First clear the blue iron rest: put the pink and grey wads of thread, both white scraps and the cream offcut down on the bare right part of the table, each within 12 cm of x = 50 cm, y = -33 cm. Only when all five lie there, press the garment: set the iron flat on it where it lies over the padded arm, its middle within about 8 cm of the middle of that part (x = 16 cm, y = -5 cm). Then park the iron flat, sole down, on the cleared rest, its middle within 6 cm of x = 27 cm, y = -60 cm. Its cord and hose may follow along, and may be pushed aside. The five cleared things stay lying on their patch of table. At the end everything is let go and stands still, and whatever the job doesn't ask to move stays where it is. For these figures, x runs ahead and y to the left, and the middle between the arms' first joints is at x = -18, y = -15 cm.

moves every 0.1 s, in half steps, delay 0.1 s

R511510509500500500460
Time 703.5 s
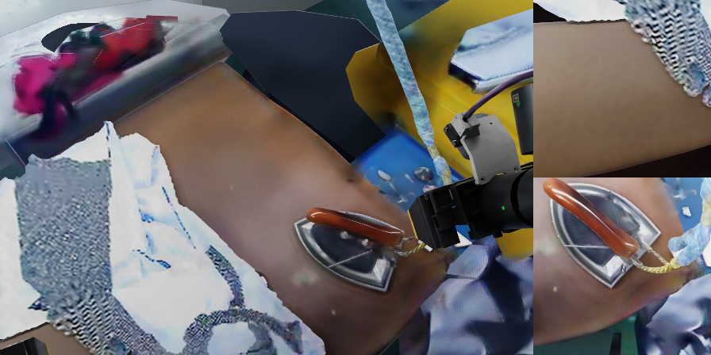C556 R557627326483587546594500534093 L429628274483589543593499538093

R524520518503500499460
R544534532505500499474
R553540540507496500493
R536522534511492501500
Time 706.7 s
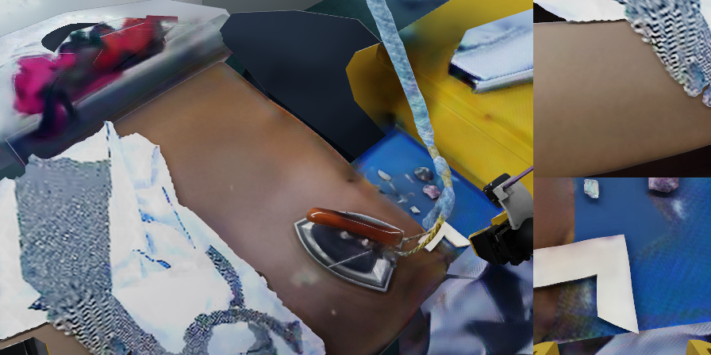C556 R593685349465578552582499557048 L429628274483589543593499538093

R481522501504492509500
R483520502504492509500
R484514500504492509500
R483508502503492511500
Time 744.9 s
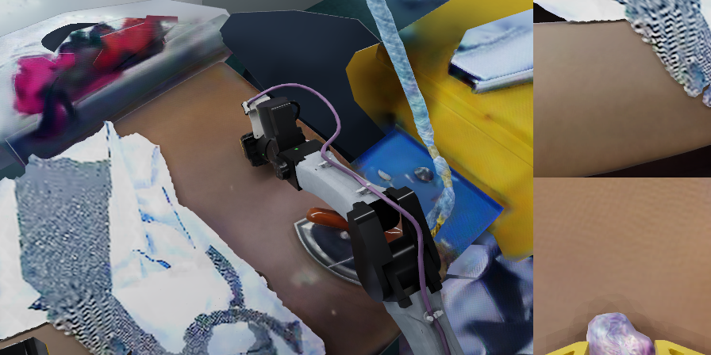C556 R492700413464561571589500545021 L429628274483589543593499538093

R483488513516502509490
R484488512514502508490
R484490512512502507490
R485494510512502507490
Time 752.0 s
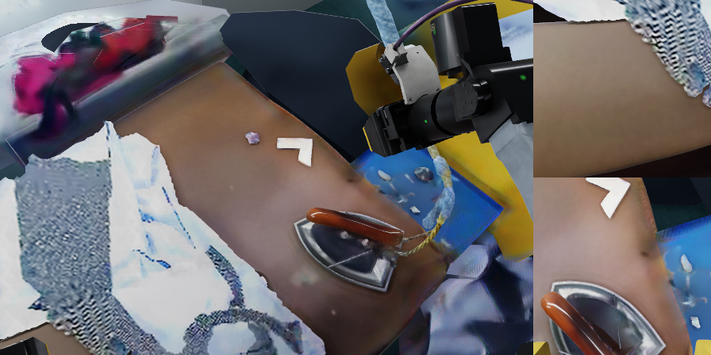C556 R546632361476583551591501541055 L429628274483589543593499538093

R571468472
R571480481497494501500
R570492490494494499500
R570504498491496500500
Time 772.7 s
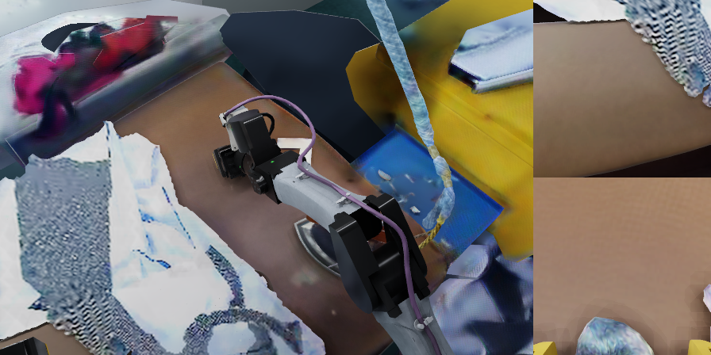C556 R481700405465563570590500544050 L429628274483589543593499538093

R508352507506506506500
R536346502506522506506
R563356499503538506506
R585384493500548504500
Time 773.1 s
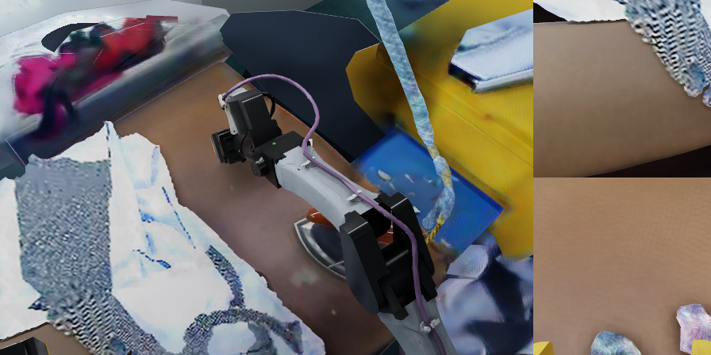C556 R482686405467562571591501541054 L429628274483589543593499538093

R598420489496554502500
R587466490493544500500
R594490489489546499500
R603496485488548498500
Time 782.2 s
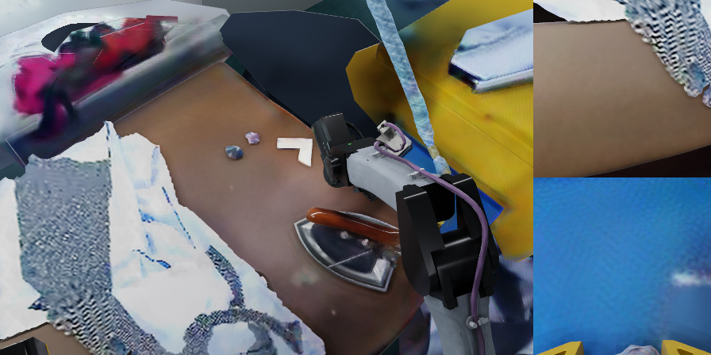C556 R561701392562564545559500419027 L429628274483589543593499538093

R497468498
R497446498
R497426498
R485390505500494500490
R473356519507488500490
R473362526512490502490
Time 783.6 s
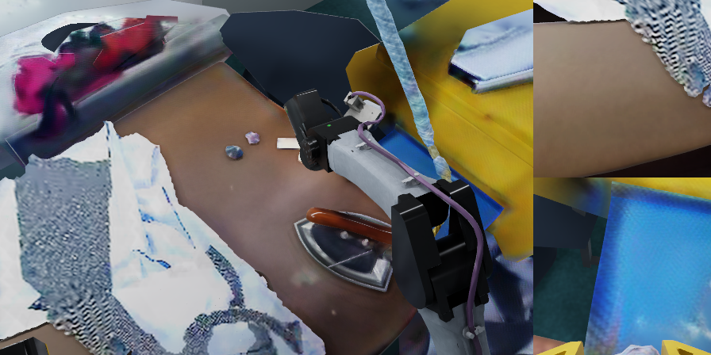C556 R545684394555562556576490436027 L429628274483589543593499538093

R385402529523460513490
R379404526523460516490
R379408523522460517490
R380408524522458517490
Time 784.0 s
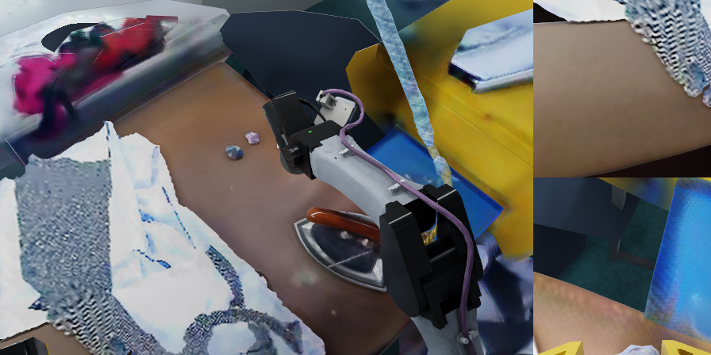C556 R532682394544563564586491450027 L429628274483589543593499538093

R379408526523458516490
R381408527525458517490
R378414527524458514490
R376422528524456514490
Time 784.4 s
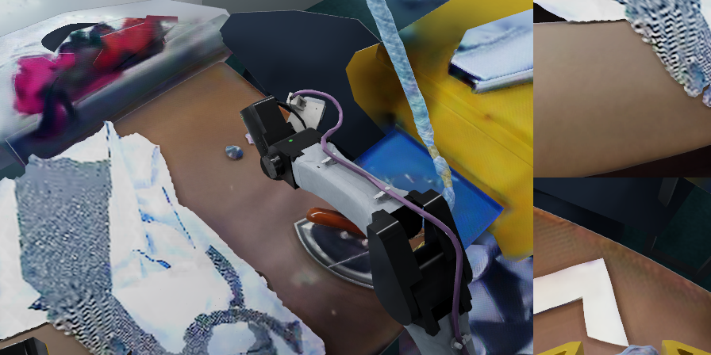C556 R517682394530564571594494466027 L429628274483589543593499538093

R382426529523458513490
R383448528520456514490
R384470526516456512490
R388492523513458510490
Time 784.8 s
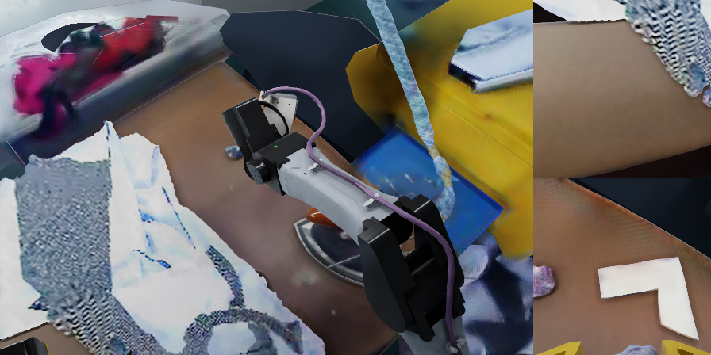C556 R504679395515563577598497483027 L429628274483589543593499538093

R392518519509458508490
R398528518509460508490
R402528518509460508490
R420508519513470510490
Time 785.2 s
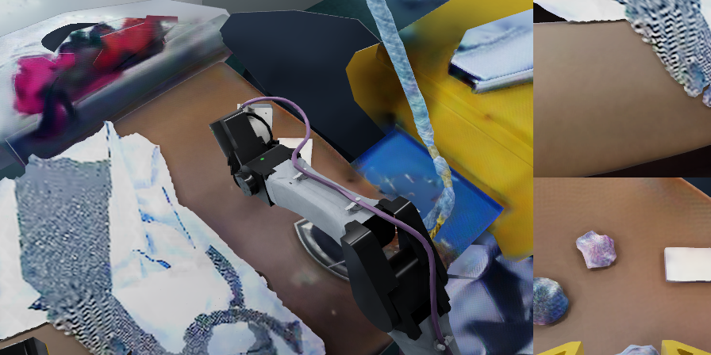C556 R494687395503565576600496499027 L429628274483589543593499538093

R436510519513478510490
R448508519515484511490
R455510518515488511490
R460516514513488510490
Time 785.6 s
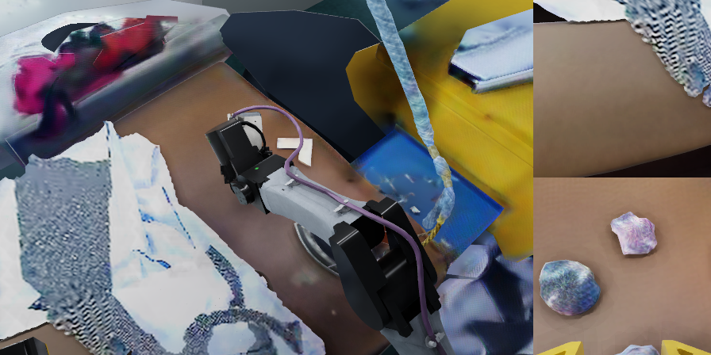C556 R489694395497564576600497506027 L429628274483589543593499538093

R463518513511490509490
R464514511511490509490
R464506511511490509490
R465502512512490507490
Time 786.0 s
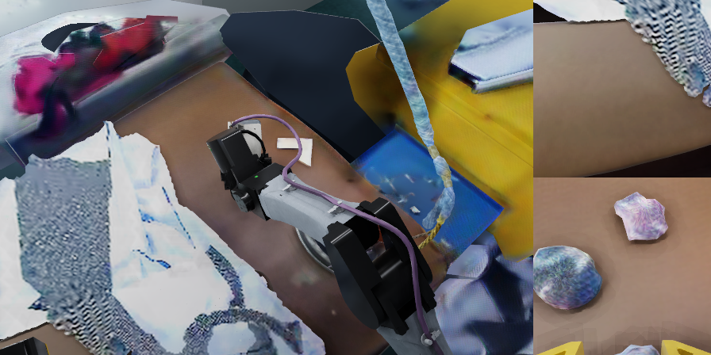C556 R489698395497565576600497507027 L429628274483589543593499538093

R465500512512490507490
R465502512512490507490
R466504511509492508490
R466502511509492508490
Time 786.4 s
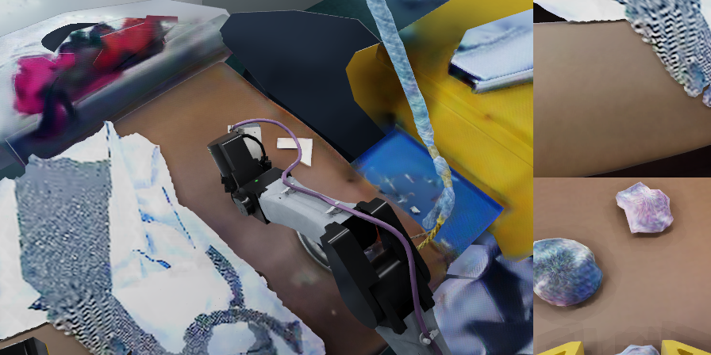C556 R489701396496564577600498507027 L429628274483589543593499538093

R467500509509492508490
R468500507508492507490
R468500507509492505524
R469498505507492504524
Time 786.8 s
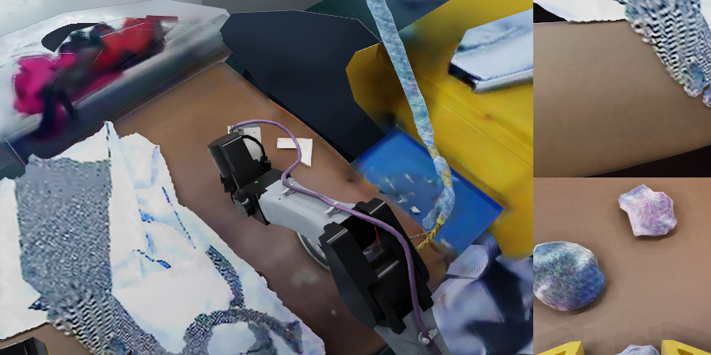C556 R489701396496563578600498507030 L429628274483589543593499538093

R471500506507492504520
R471500506507492504500
R473500503505492503500
R478500501503492502500
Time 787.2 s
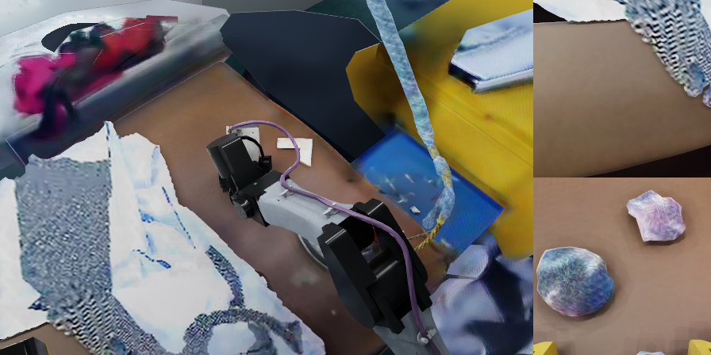C556 R487701397494561579600499508050 L429628274483589543593499538093

R486498501
R493498500
hold
hold
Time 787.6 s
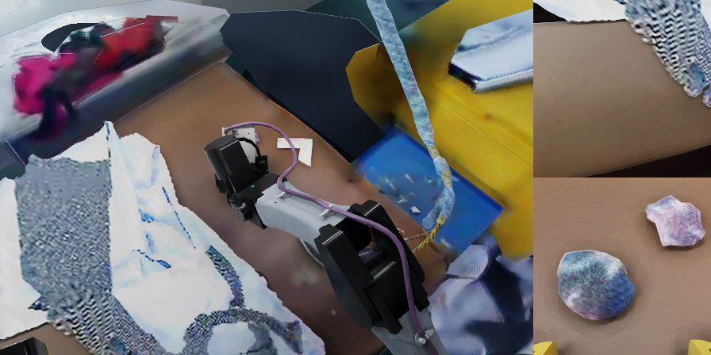C556 R485701397492560580599499510050 L429628274483589543593499538093

hold
hold
hold
R502480501
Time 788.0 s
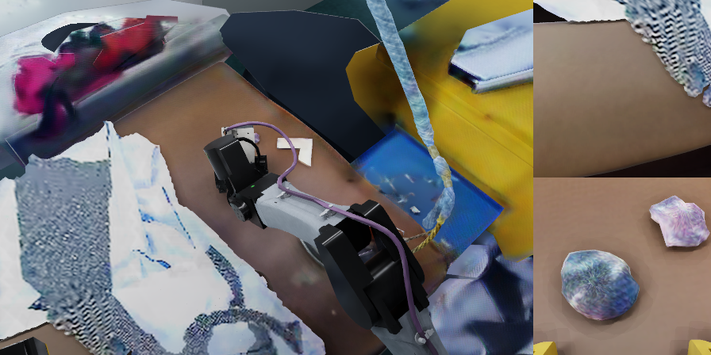C556 R485701397491560580599499511050 L429628274483589543593499538093

R502460501
R502436501
R503414502
R508382502502500501500
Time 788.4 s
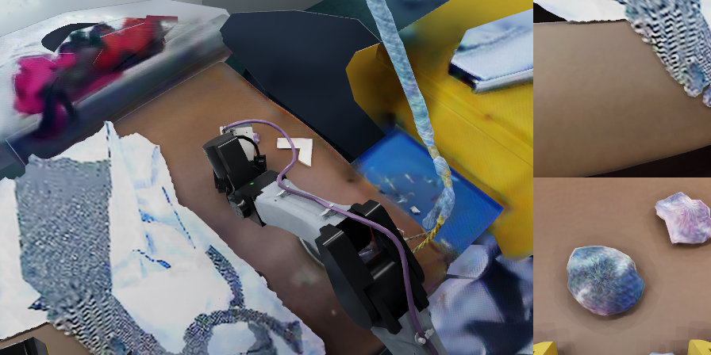C556 R484700396491562578599499512050 L429628274483589543593499538093

R512354500503498502500
R512358502507498504491
R527336497505490503491
R527354501507492504494
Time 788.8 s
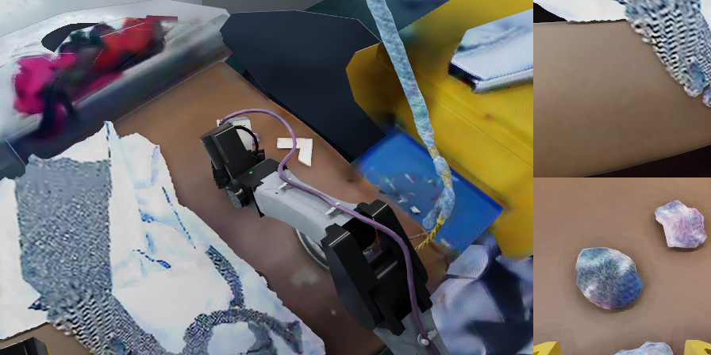C556 R484695395491566574599496516044 L429628274483589543593499538093

R539346492502484501500
R558348487499478497500
R560370493501484498500
R566368485500480496500
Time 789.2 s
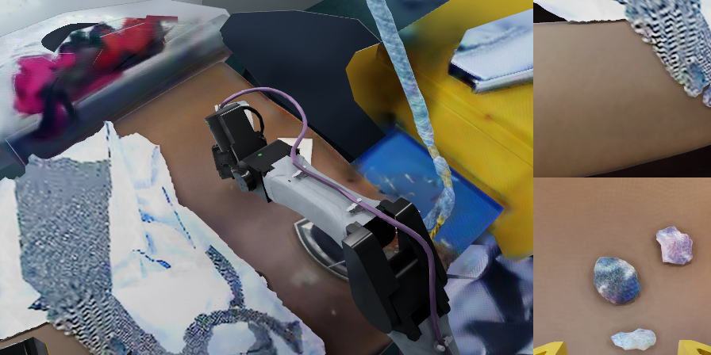C556 R486682392484569571596495526041 L429628274483589543593499538093

R571378469498476492500
R576386451493470489500
R583378444493468489500
R587372441496466491500
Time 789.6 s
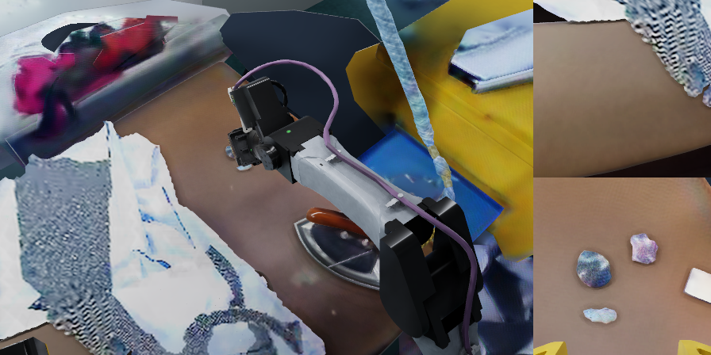C556 R493671389479572566592492539041 L429628274483589543593499538093

R586376434498466492500
R588384426496466491500
R587392421496466491500
R587396416496466491500
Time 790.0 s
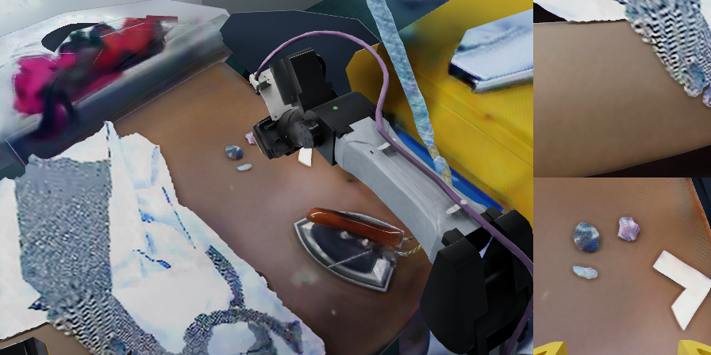C556 R504656382471576559583489554041 L429628274483589543593499538093

R593400410498468492500
R596402405500470493500
R594410408500474496500
R586418413501476498500
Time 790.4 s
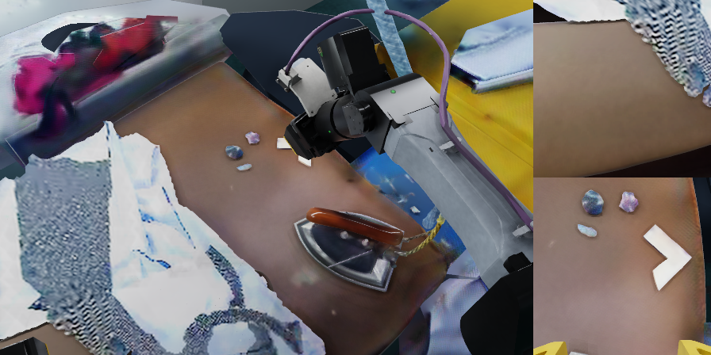C556 R516644372466578552573487567041 L429628274483589543593499538093

R573432424501480498500
R574442427500482500500
R579444430500484500500
R571450437502488501500
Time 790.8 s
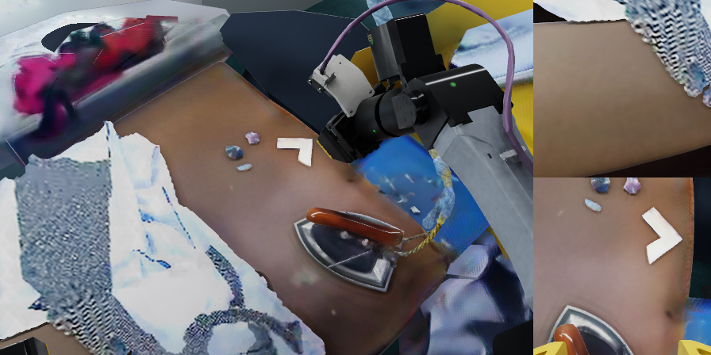C556 R526637364462579548566486574041 L429628274483589543593499538093

R576446440503488502500
R579446442503486502500
R563454451503490502500
R568452458505490503500
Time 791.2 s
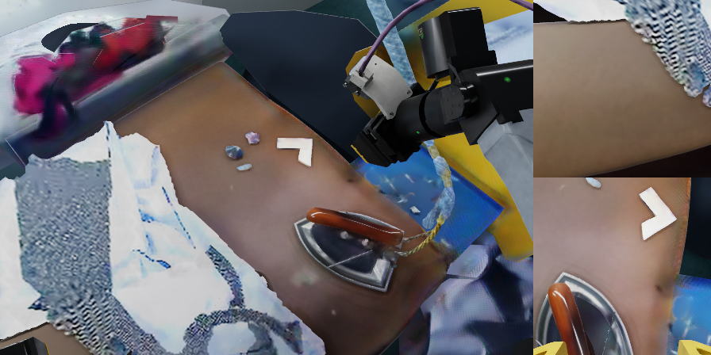C556 R537634360461580545562487577041 L429628274483589543593499538093

R567444463509488505500
R581440470510488506500
R591446478510490506500
R585464484509490505500
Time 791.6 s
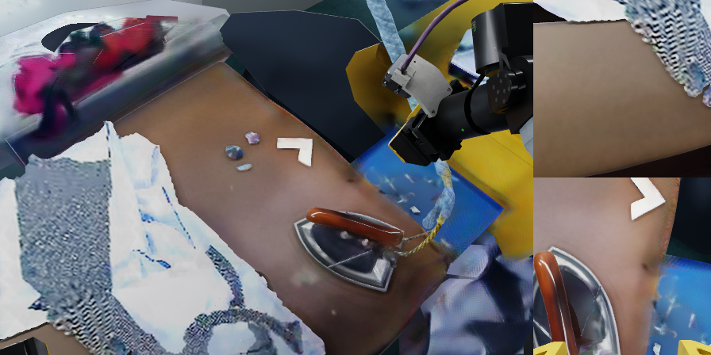C556 R549630359459580545559486579041 L429628274483589543593499538093

R579484490504488505500
R578502501499488506500
R578508505499488506500
R553500496499490506500
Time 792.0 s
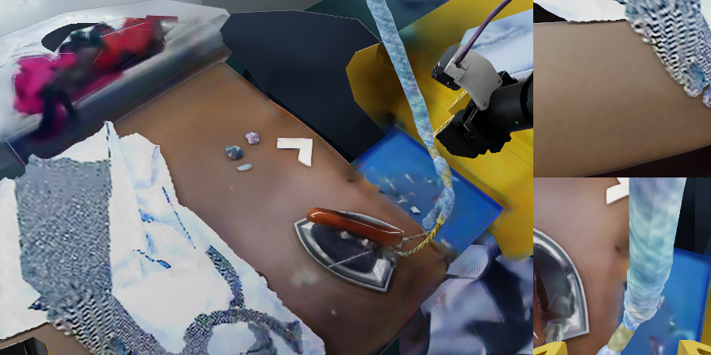C556 R563630362457578545557485581041 L429628274483589543593499538093

R548504493501490505500
R550504497503490506500
R549504498502492508500
R557520505502494508500
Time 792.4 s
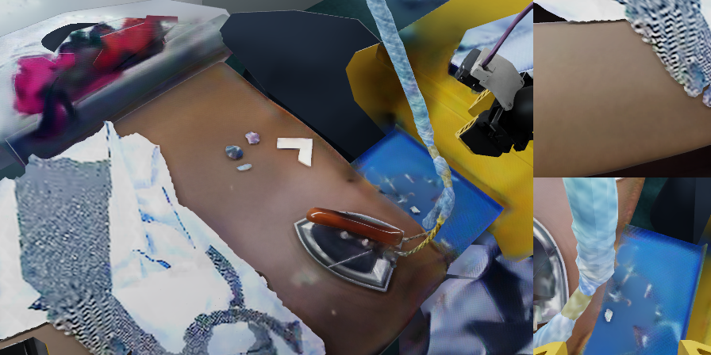C556 R573634365455578543554485583041 L429628274483589543593499538093

R552530502500492509500
R549530503501492510500
R548540504501492510500
R544544504503492511500
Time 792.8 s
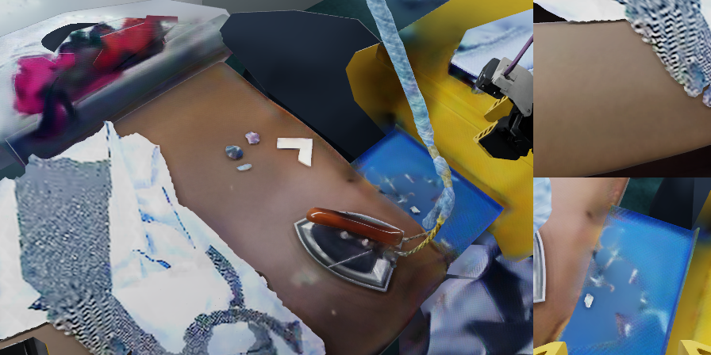C556 R582642369453578541551487585041 L429628274483589543593499538093

R541546505503490511500
R532558504502488513500
R528570507501486514500
R523564504504486514500
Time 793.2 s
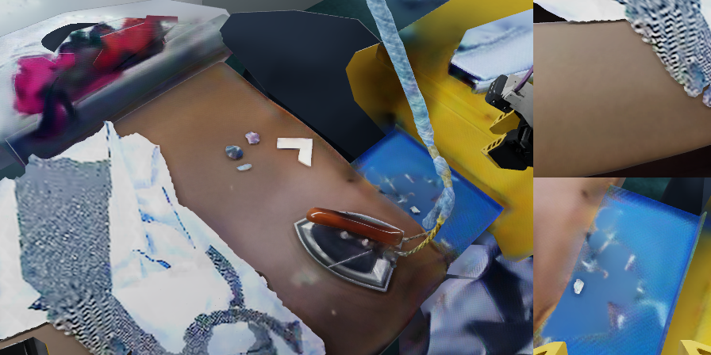C556 R588652371448577537547490588041 L429628274483589543593499538093

R513564501503482515500
R505568499502480517500
R500546496503484515500
R491542492501482514500
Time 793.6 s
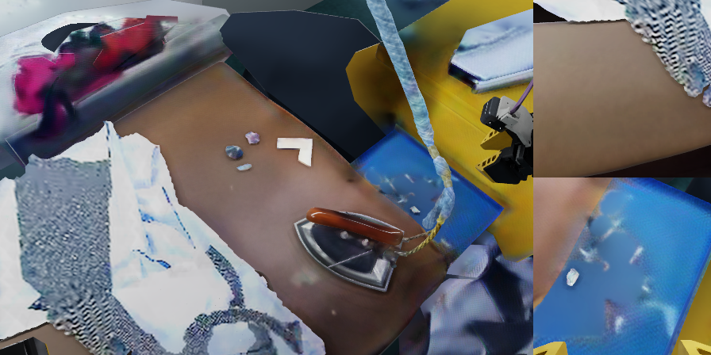C556 R590666373441575531538493592041 L429628274483589543593499538093

R482534487502478517500
R469540485498474520500
R458544481493470521500
R450538474491468520500
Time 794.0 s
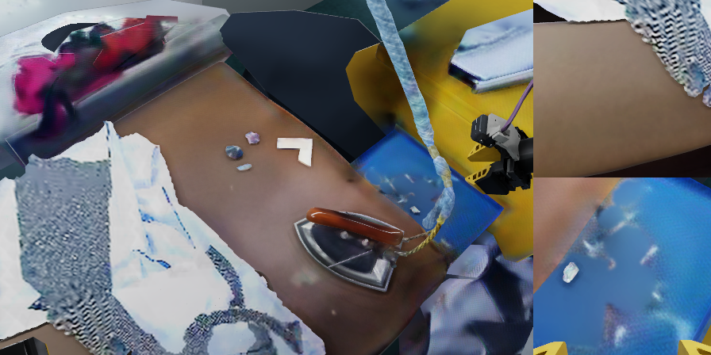C556 R589679374434572522526494596041 L429628274483589543593499538093

R443524470491470520500
R444510468489474519500
R460502470490482517500
R472500472491490516500
